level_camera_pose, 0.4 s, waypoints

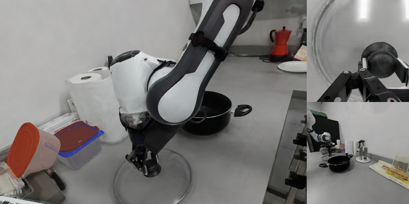R -67 417 395, 2 100 2, -63 3 -78, 47. Camera 478, -6 45 89, 99 13 0
R483604349502600502437503422047

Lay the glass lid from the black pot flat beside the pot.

R482607349500600505436504423006
